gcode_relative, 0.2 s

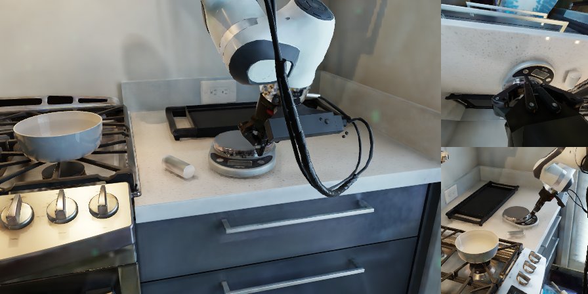R 711 -307 50, 42 26 -87, -52 86 1, 0. Camera -89 -389 369, 91 19 -36, 21 -98 0

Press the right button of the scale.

G91 G1 X-0.2 Y0.1 Z-0.6 A0.0 B0.0 C0.0 S0.1
